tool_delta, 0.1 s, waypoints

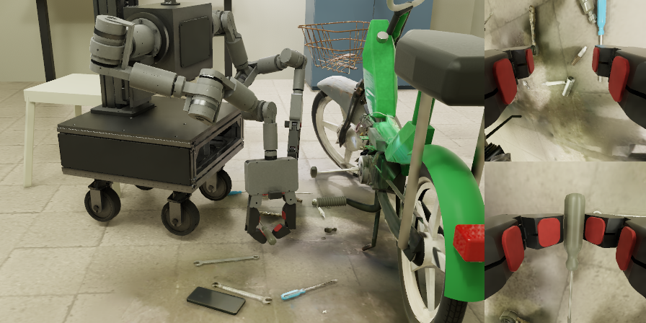R 107 893 1648, 3 98 -17, -97 -1 -23, 3. L 210 787 2121, -9 89 -45, 18 46 87, 106. Camera 945, 0 34 94, 100 0 0

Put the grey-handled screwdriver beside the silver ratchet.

R500499500501500500497 L501501500500500500499
